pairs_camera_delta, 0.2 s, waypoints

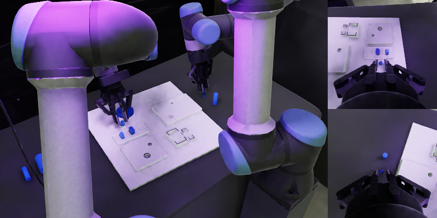R 146 -89 1301, 20 83 51, -62 51 -59, 25. L -144 29 1173, 26 93 26, -84 35 -41, 22. Camera 835, 0 -76 -65

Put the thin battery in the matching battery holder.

R: position x=+1 y=+0 z=+0 rotation rx=+0.3 ry=-0.2 rz=+0.1 grip=-1 | L: position x=+0 y=-23 z=-17 rotation rx=+0.8 ry=+0.0 rz=+0.4 grip=+4
